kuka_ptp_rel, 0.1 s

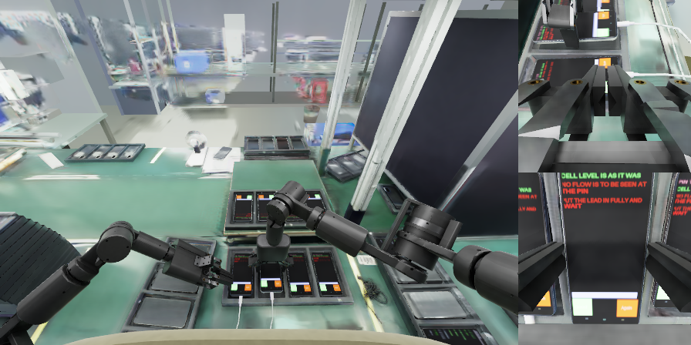R joints -32 104 29 -50 38 89 52, 493 -41 34, 10 1 -99, 2 -100 -1, 74. L joints -104 -76 131 -111 -50 76 40, 431 97 90, 2 -71 -71, -100 -2 0, 2. Torso joints 93. Base. Camera 113 0 753, 80 0 -61, 0 -100 0

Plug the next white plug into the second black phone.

R: PTP_REL {A1 -0.13, A2 0.00, A3 -0.10, A4 0.14, A5 -0.03, A6 -0.28, A7 -0.43}
R: GRIP(62.1)
L: GRIP(3.5)
